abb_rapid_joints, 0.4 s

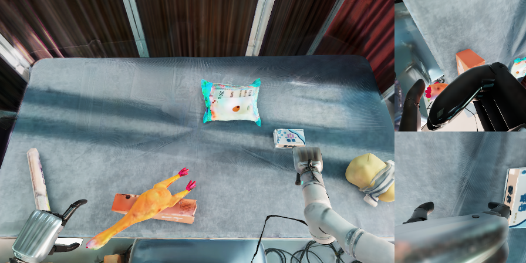R joints 36 -88 28 -79 -12 48 -75, 474 -359 24, -3 0 -100, 99 -13 -3, 97, tips -1 73 137, -7 156 143, -16 79 91, -33 80 77, -49 79 65. L joints -8 -72 6 -88 105 85 8, 301 295 151, 31 -52 -80, 86 -20 47, 104, tips -9 66 144, -5 158 149, 11 78 90, 26 80 78, 42 87 67. Camera 188 -36 863, 47 1 -88, -3 -100 -3
T_ROB_R: MoveAbsJ [35.8,-87.7,28.4,-79.2,-12.4,48.4,-75.1], vmax, fine, tool0;
T_ROB_R: g_MoveTo 97.2;
T_ROB_R: Set_thumb [-0.8,72.7,136.8];
T_ROB_R: Set_index [-7.1,156.0,143.2];
T_ROB_R: Set_middle [-16.3,79.5,91.4];
T_ROB_R: Set_ring [-32.7,79.7,77.3];
T_ROB_R: Set_little [-48.8,78.7,65.4];
T_ROB_L: MoveAbsJ [-7.9,-72.1,5.5,-88.4,104.5,85.4,7.9], vmax, fine, tool0;
T_ROB_L: g_MoveTo 104.0;
T_ROB_L: Set_thumb [-9.2,65.9,144.5];
T_ROB_L: Set_index [-4.7,158.2,148.8];
T_ROB_L: Set_middle [11.2,78.4,90.0];
T_ROB_L: Set_ring [26.2,79.8,78.4];
T_ROB_L: Set_little [41.6,87.2,66.7];

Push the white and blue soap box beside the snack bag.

T_ROB_R: MoveAbsJ [38.3,-89.2,28.7,-74.1,-11.2,45.7,-75.1], vmax, fine, tool0;
T_ROB_R: g_MoveTo 104.1;
T_ROB_R: Set_thumb [-0.8,73.0,136.7];
T_ROB_R: Set_index [-7.2,155.7,143.3];
